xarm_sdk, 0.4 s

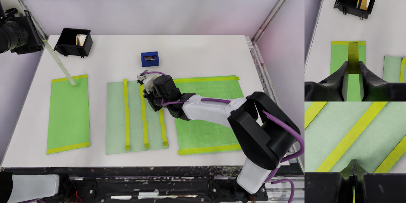R 354 10 23, 52 53 -66, 72 -70 1, 0. L 405 351 316, 80 17 -58, 21 -98 0, 16. Camera 3 8 709, 45 -1 -89, -1 -100 1
right.set_servo_cartesian([354.0, 10.0, 23.3, 179.6, -48.4, 46.2])
right.set_gripper_position(0)
left.set_servo_cartesian([405.0, 351.0, 315.7, -179.7, -54.7, 11.6])
left.set_gripper_position(161)

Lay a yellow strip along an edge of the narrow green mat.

right.set_servo_cartesian([343.5, 0.3, 6.7, 180.0, -44.4, 45.9])
left.set_servo_cartesian([432.4, 408.1, 334.1, -180.2, -58.7, 10.9])
left.set_gripper_position(2)
